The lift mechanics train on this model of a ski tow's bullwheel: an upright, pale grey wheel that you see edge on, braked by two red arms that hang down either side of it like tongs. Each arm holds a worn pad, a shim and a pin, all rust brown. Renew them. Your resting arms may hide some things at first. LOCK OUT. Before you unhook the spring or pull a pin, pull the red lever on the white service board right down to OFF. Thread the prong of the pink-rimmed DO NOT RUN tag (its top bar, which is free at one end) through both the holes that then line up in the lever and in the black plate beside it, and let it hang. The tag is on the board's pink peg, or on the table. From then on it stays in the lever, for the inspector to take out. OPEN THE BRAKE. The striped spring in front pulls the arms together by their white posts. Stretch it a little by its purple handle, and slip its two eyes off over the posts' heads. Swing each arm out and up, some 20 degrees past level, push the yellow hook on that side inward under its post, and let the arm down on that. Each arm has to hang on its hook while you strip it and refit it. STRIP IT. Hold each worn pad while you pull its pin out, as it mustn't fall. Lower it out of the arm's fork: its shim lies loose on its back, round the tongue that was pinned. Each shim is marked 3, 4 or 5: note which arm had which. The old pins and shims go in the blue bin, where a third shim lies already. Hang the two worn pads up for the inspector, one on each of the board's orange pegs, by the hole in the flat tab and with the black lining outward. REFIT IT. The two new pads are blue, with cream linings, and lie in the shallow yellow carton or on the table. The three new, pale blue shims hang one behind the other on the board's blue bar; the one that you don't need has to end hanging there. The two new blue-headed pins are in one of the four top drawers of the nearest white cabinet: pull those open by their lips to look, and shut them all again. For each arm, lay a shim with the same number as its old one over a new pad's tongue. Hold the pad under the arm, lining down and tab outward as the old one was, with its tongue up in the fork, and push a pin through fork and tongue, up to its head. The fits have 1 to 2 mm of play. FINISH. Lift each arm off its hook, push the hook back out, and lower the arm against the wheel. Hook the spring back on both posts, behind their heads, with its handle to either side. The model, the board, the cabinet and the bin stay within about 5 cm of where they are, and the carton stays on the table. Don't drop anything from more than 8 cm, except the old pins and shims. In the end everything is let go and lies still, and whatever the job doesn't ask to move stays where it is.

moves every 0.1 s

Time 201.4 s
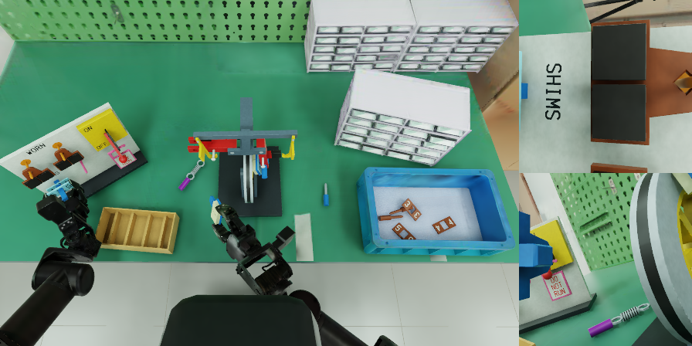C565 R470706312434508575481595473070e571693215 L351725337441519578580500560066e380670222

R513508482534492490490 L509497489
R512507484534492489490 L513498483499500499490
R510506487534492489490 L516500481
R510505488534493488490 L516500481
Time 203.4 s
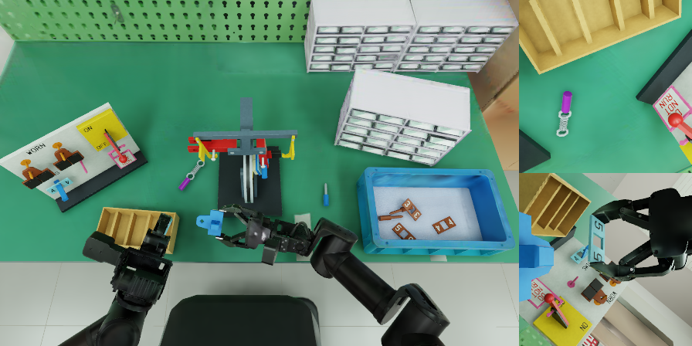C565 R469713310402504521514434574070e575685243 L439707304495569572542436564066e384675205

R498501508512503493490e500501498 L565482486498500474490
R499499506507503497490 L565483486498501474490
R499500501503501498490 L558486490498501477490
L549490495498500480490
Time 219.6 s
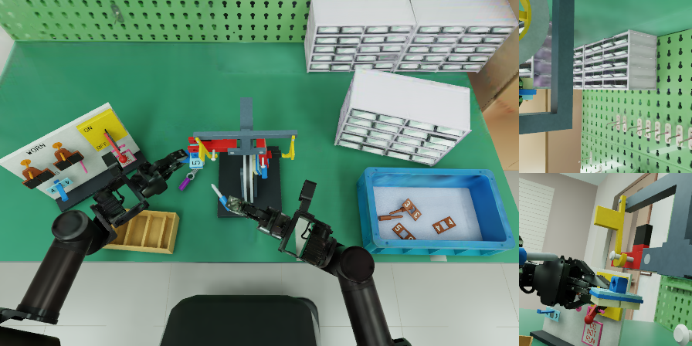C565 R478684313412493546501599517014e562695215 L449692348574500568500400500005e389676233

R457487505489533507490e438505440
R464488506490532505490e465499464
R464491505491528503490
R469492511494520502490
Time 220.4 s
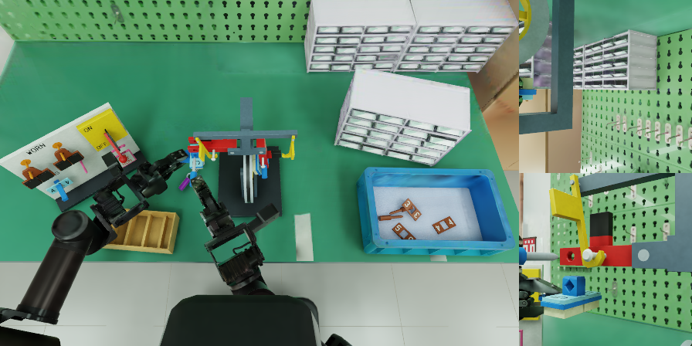C565 R461679325449499586499600501014e545696215 L449692348574500568500400500005e389676233

R499500502
hold
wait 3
L500498502500501499495
L501495503
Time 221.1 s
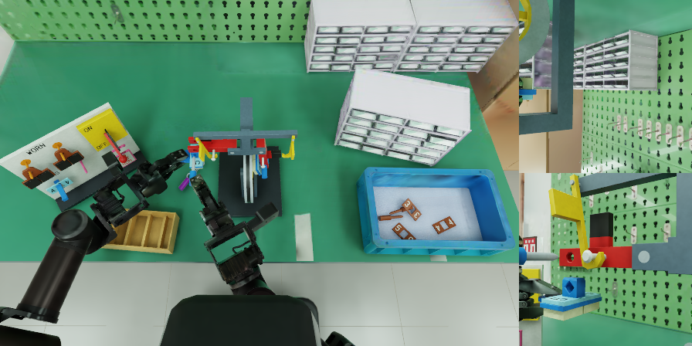C565 R460679325449499586500600501014e546696216 L449692349574500567500400500005e389676233

L502493504
L502493502
L501491501
L501491500
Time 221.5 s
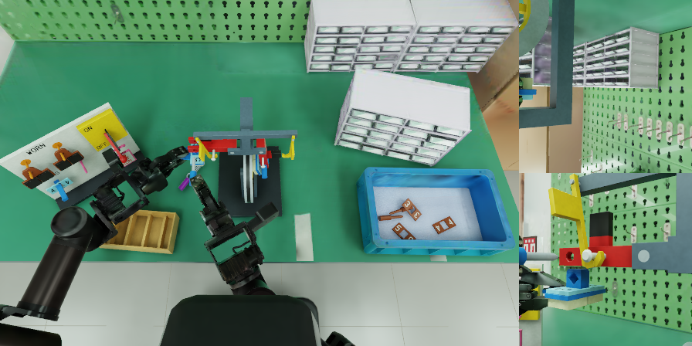C565 R460680325449499586500600501014e546696216 L450690350574500567500400500005e389676234

L500490501
L500492500
L499492500
L499492500
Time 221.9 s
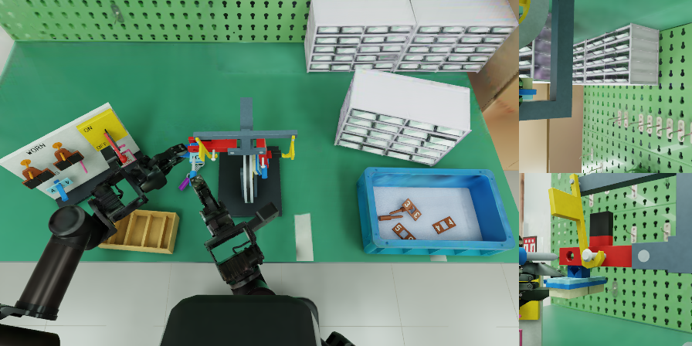C565 R460680325449499586500600501014e546696216 L450687350574500567500400500005e389675234

L499494500
L500494500
L501494500
L501494500
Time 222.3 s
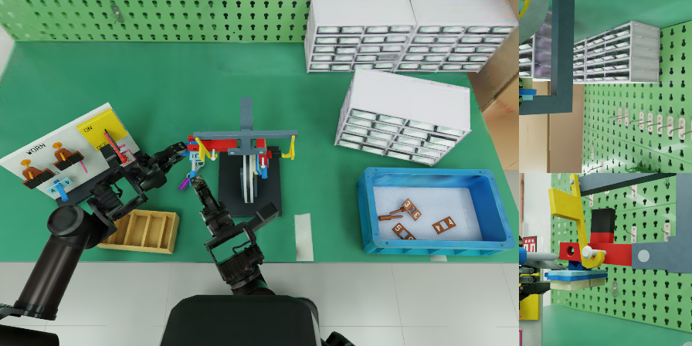C565 R460680325449499586500600501014e546696216 L451685350574500567500400500005e388675234

L500496500
L500497500
hold
hold
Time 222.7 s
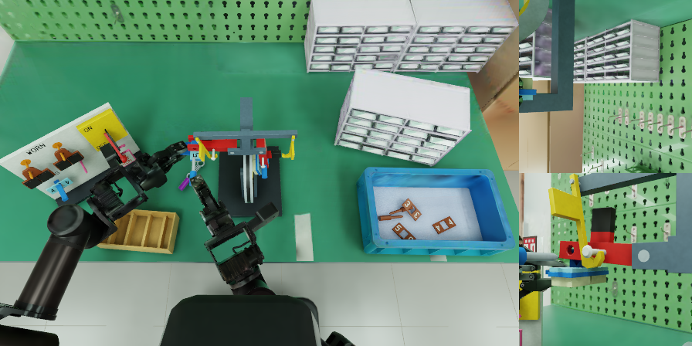C565 R460680325449499586500600501014e546696216 L451684350574500567500400500005e388675234

hold
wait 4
L498500499500500499495
L498500497
L499501498
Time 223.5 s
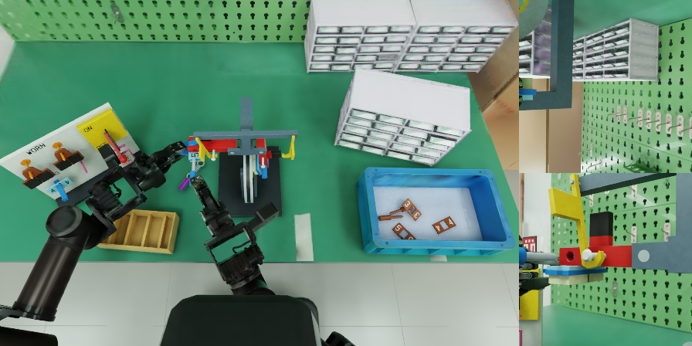C565 R460680325449499586500600501014e546696216 L450684350574499567499400500005e388675233

L501501499
L502500500
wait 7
R501500503
R501500506 L501500500
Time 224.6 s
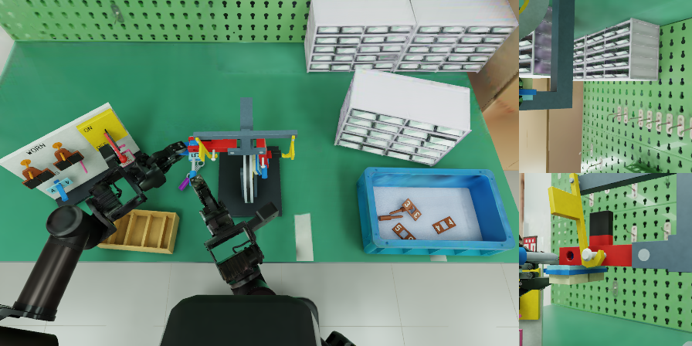C565 R460680326449500586500600500014e546696217 L451684350574499567499400500005e388675234

R502499508499501500490 L501500500499501500495
R502498508e510498521 L501500500
R501497508e514497525
R498497507
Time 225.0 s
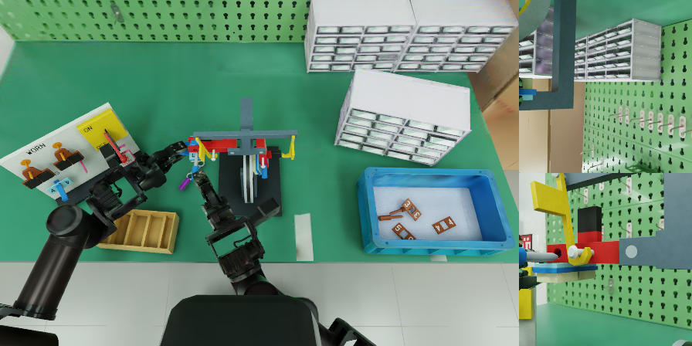C565 R461680329450501587500600499014e549695224 L451684350575499566499400500005e388675234

R498498507
R499499507e507496518
R500498508e509495521
R500499508
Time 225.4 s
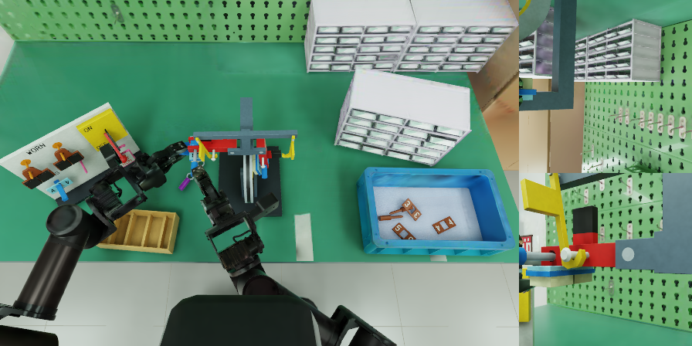C565 R461679332450501586499600499014e551694230 L451684350575499566499400501005e388675234

R500500508
R500500508
R500500508e506494517
R500500508e507493520
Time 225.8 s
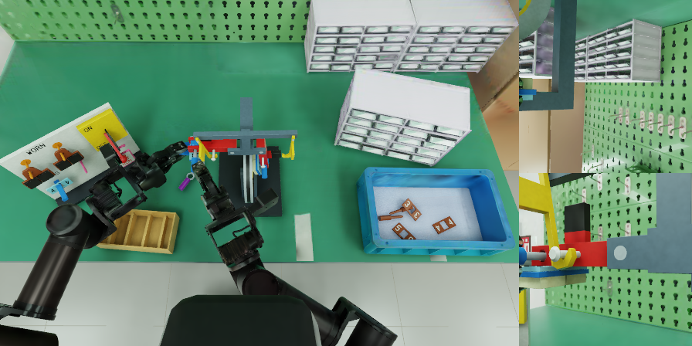C565 R460679334450500587499600499014e552693233 L451684350575500566499400501005e388675234

R500499508
R500499508
R500500508
R500500508e504494513
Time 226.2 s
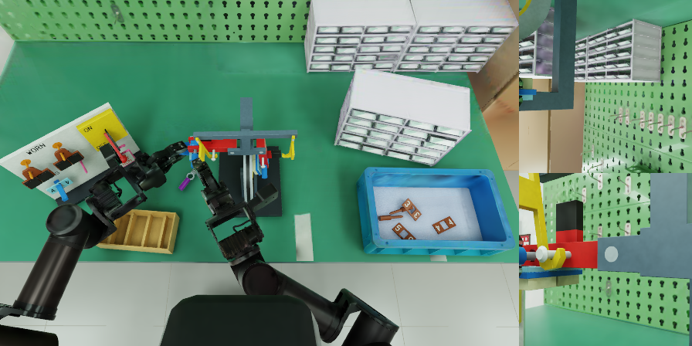C565 R460679337450500586500600500014e553692237 L451684350575500566499400501005e388675234

R500500508e505493515
R500500508
R501500505
R501500502
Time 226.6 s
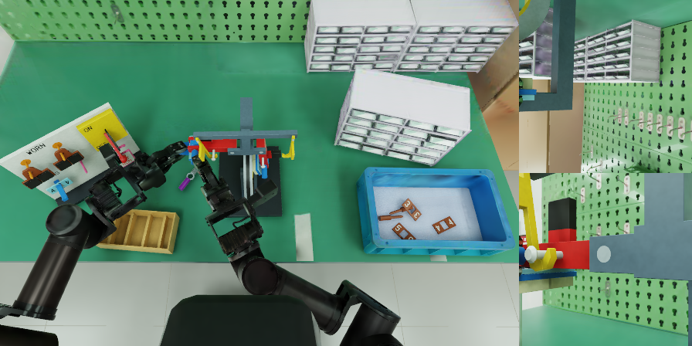C565 R460679339450500586500600499014e554690241 L451684350575500567499400501005e388675234

R500500500 L500500500
hold
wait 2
R500500500500500500514 L500500500500500500526
R500500500500500500510 L500500500500500500525
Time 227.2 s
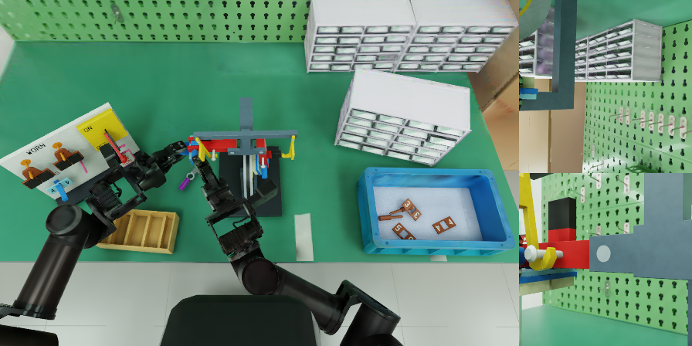C565 R460679339450500586500600499019e554690241 L451684349575499566499400501017e388675234

R500500500500500500508 L499501501500499500519
L499501501500499500505
hold
hold
hold
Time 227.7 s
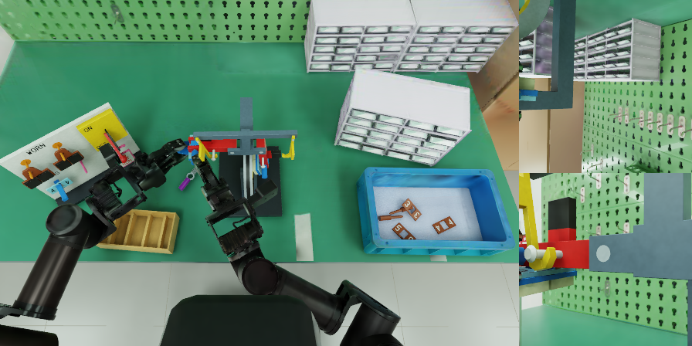C565 R460679339450500586500600499023e554690241 L451684350575499567498400501029e388675233

R500500489 L493501494
R500499478 L486500487
R502498471499497503500 L475500473496493497500
R506498471498495505500 L470501461493486493500
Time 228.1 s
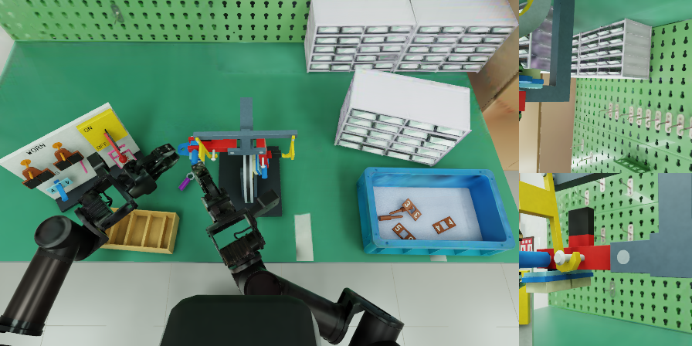C565 R461679333449500586498600499023e556691238 L445682345571498570496400502029e384674227

R518491479497492508500e537498492 L480505454490479490500
R527484485496488511500e548492495 L490504455488474488500
R532477499502495501500 L516498464495476496500
R530477508505502492500 L533493477502480507500e547530465
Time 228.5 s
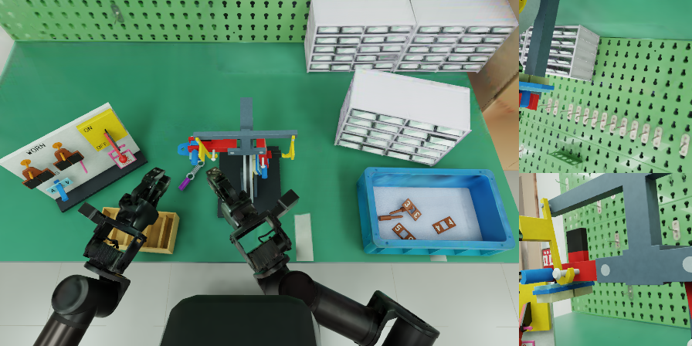C565 R471674327440499580493600495023e572689235 L442683329539502592488401507029e391680198

R517482507505502492500 L540488489505489509500
R511487507504502494500 L536491497505494508500
R504494503502501497500 L524493502504497506500
R501496500 L518495502502500503500
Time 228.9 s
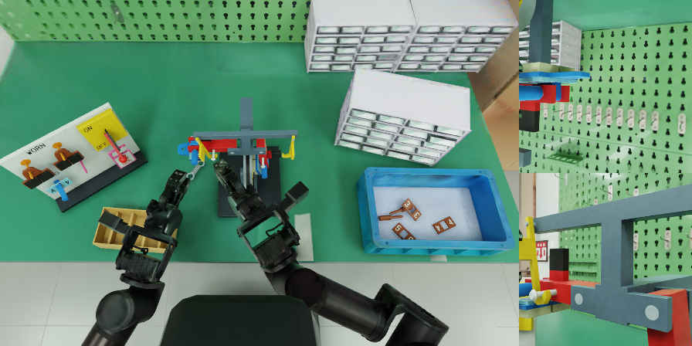C565 R475670330442500582500600500023e575687238 L453680328530500595499400500029e402687196

L507497502
L503499501
hold
hold
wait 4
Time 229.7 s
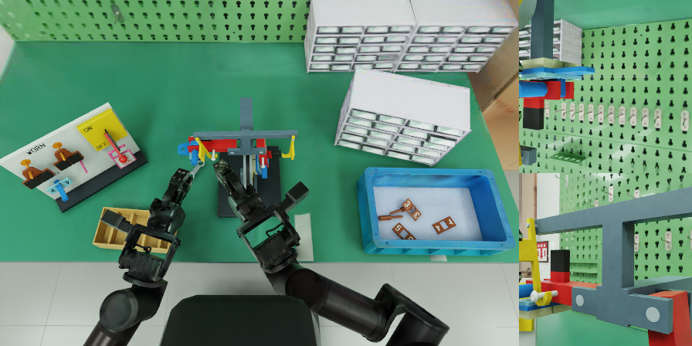C565 R475670329442500581500600500023e575687238 L455679328530500595500400500029e403688198

R498499506500501500476 L502501506
R496499511500501500476 L504501513500501501500
R494499515500501500487 L506499517
R494499517 L506498519
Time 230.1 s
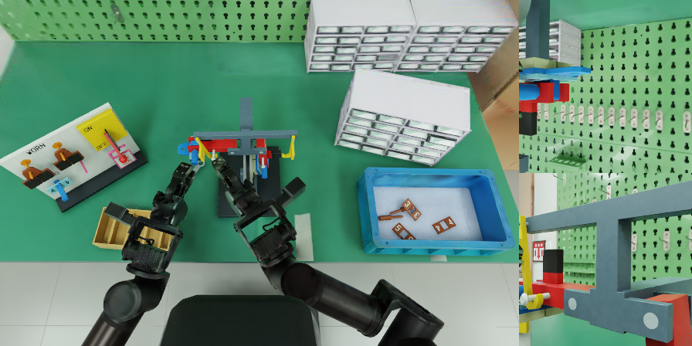C565 R473669333443500582500600500000e572687240 L456680334531500595501400500029e404689202

R496498514 L506499515
R498498509 L504499510
R499500505 L502500504
R499500503
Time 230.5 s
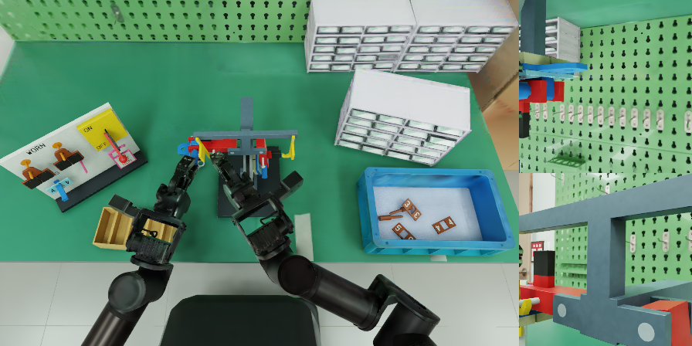C565 R472669336443500582500600500000e571686242 L457680337531500595501400500029e405690206

hold
hold
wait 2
L500500500499501500481
L500500500500501500481
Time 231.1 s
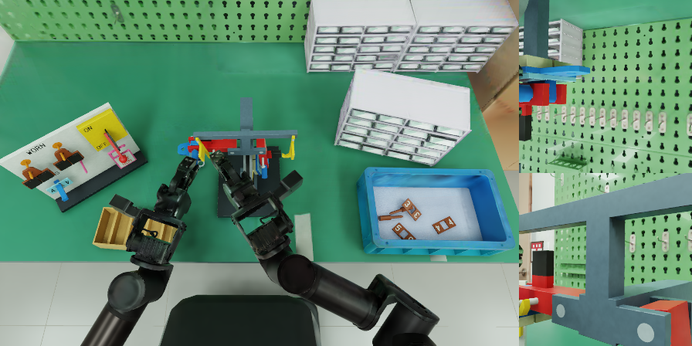C565 R472669337443500582500600500000e570686243 L457680337532501595500400500019e405690206

L499498500501500500487
L500499500500500500495
L500499500500500500495
L500499500500500500495
L500499500500500500505
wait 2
L500499501
L501494501
L501489501
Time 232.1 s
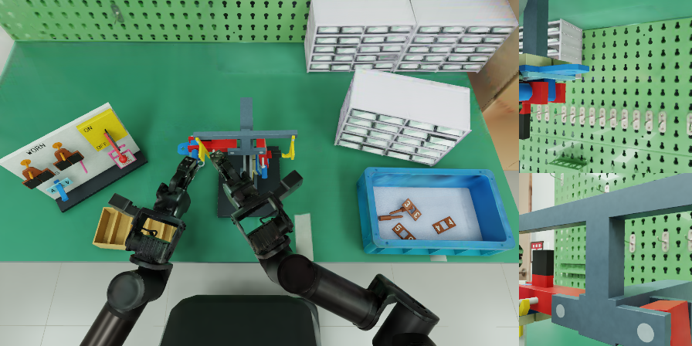C565 R472669337443500582500600500000e570686243 L457679337532501595501400501015e405690207

L502484501
L503483501
L503486500
L502490500
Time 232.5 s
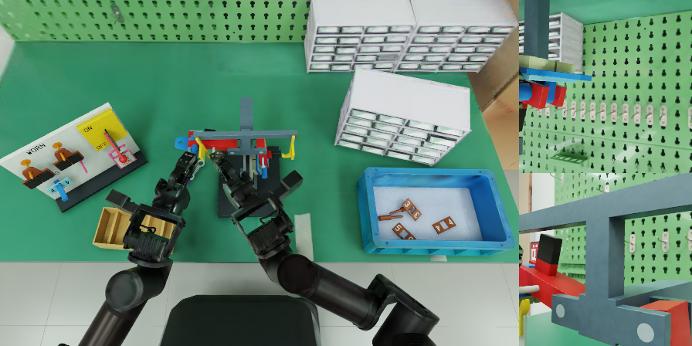C565 R472669337443500582500600500000e570686243 L458674337532501595501400501015e405690208

L501495500
L501497500
hold
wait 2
R497500500
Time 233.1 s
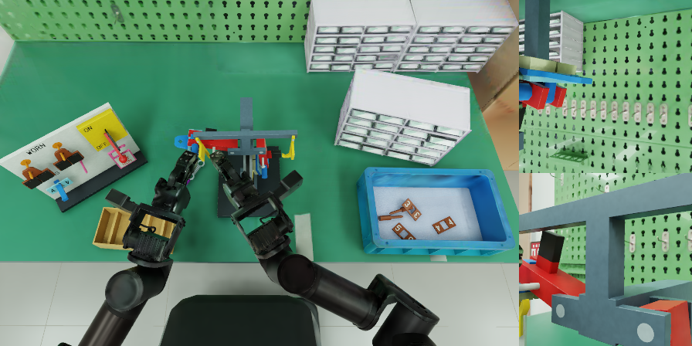C565 R472669337443500582500600500000e570686243 L458673337532501595501400500015e405690208

R494500500
R493500499
R492500499
R493500499
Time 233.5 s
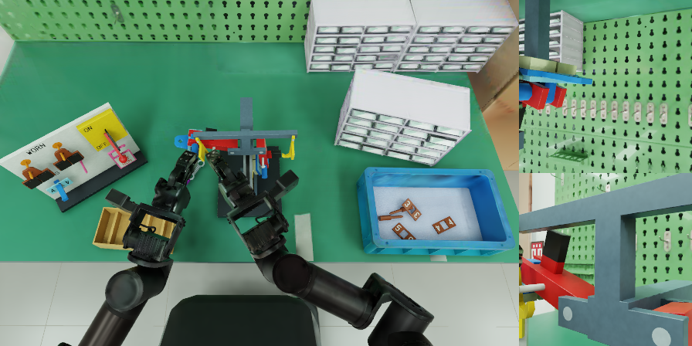C565 R469669337443500582500600500000e568686243 L459672337532500595500400500015e405691208

R493500499
R493501499
R493501499499500500500
R496500499
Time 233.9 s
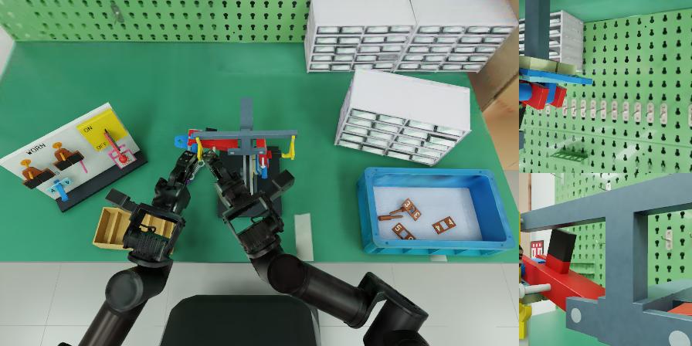C565 R467669337443500582500600499000e566687244 L459672337532500595500400500015e405691208

R498500499
R499500498
R499500498
R499500498
R499501499
R499500499
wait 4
R505500493
R512500487
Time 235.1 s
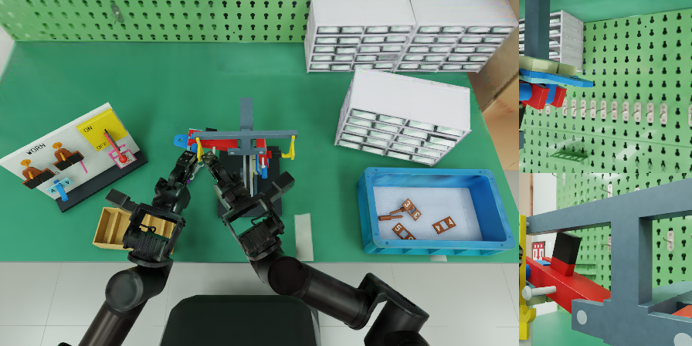C565 R468668335443500582500600500000e567687243 L459672337532500595500400500015e405690208

R518502484 L498509500
R521503483 L497517500
R517502487 L497528500
R512502493 L499532500
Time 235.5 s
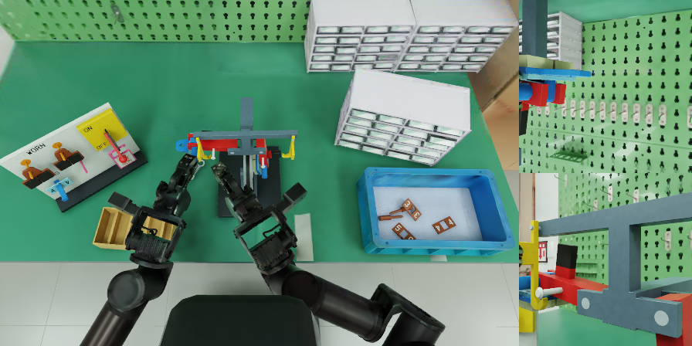C565 R474669328442500582500600499000e573687238 L458678337532499595500400499015e406691207

R507501498 L502535500
R504501501 L506534500
R503500502 L510531500
R503500502 L513529500
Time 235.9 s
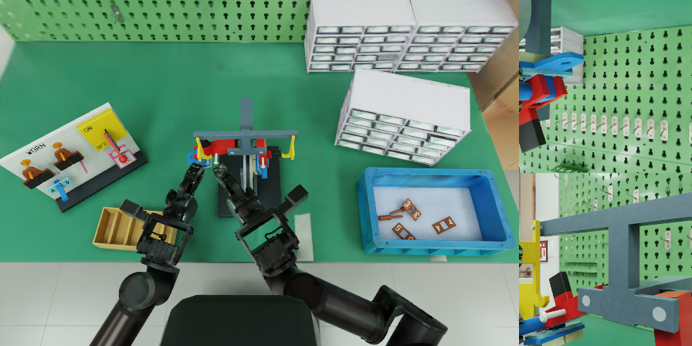C565 R474669328442501582500600499000e574687237 L460689337531500595500400500015e408691206

R503500502 L517526500
R503500502 L520524500
R503499502 L523520500
R502500502 L526518500
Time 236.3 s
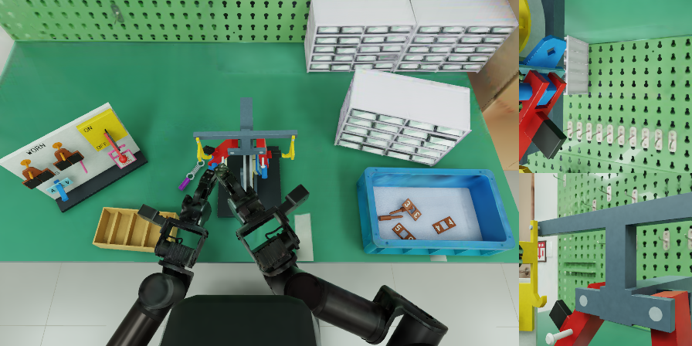C565 R475669328443501582500600499000e574687237 L467698338531500595501400500015e414694207

L527514500
L527510500
L521506499
L515504499
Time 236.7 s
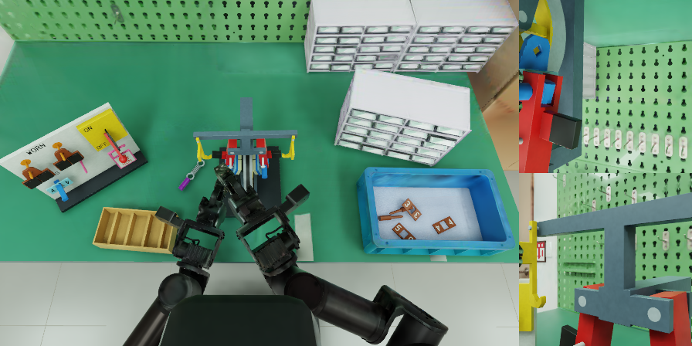C565 R475669328443501582500600499000e575687237 L477702338531500595501400500015e421696209

L508503499e497499506
L503502500e494499505
L502502499
L501502499
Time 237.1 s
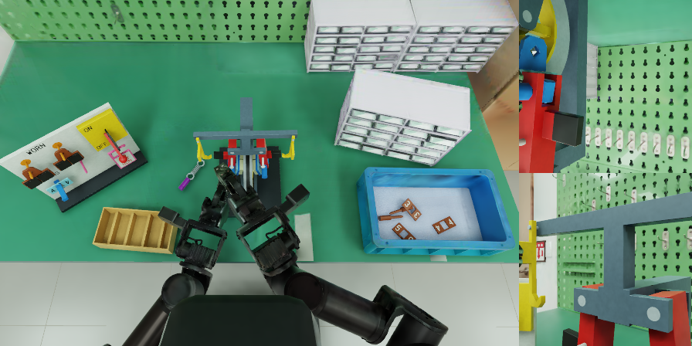C565 R475669328443501582500600499000e575687237 L479702338531500595500400500015e420696210

hold
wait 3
L501501500499501500516
L501501500499501500516
L499500500500500500511
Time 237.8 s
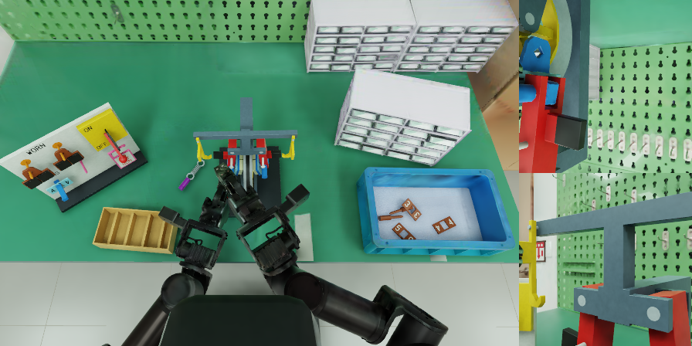C565 R475669328443501582500600499000e575687237 L479703338532501595500400501027e420695210

hold
hold
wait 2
L496500489
L492500478
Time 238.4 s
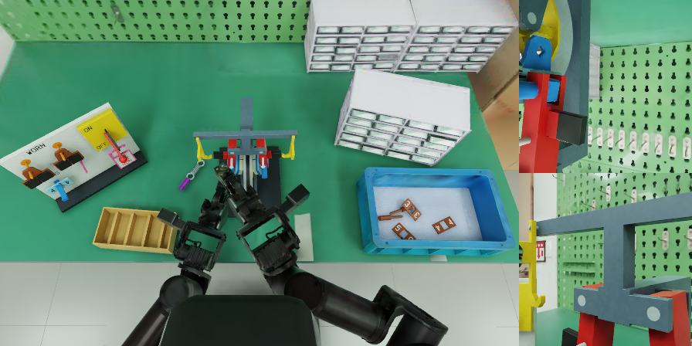C565 R475669328443501582500600499000e575687237 L478702335532500595500400500029e417694209

L488506473502507509500
L486511473505515517500
L485515484507520524500
L488517494507523528500
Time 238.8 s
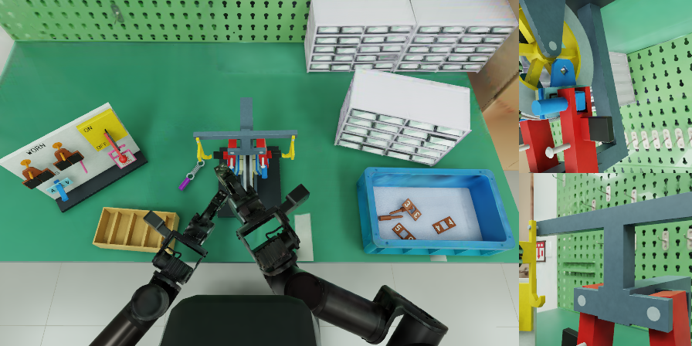C565 R475669328443501582500600499000e575687237 L474707326553505585525404491029e400687208

L483516504506523531500
L480516508505522532500
L475516513502520533500
L470516517499519534500
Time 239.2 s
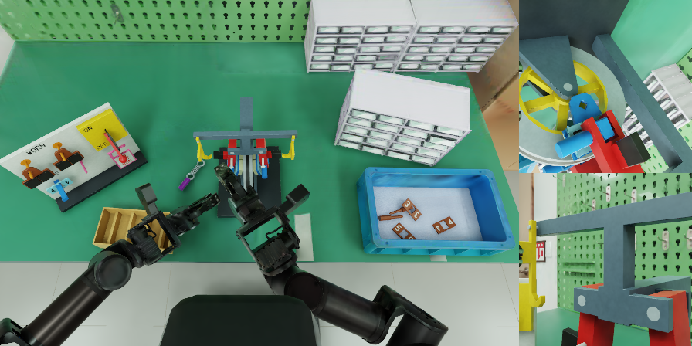C565 R475669328443501582500600499000e575687237 L466716327569533564560424474029e384674223

L466513521498518534500
L464512524497516535500
L462512527496514535500
L462510529496514535500
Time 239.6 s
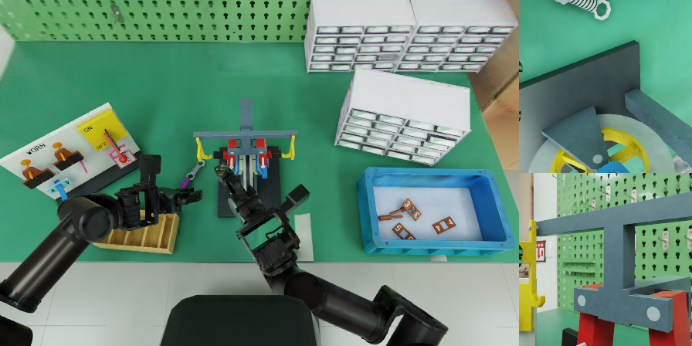C565 R475669328443501582500600499000e575687237 L451725334555571544583460460029e382663241

L465508528496512532500
L470506526496510529500
L474506522496509525500
L479504518496508521500
